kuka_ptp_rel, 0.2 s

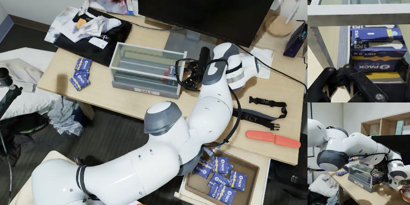R joints -41 85 44 -47 1 94 59, 670 -72 76, -13 81 -58, 99 16 -1, 65. Camera 49 -212 1122, 39 17 -90, 40 -92 0

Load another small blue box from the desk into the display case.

PTP_REL {A1 0.61, A2 0.73, A3 0.01, A4 1.92, A5 -0.02, A6 -1.19, A7 0.01}
GRIP(87.6)
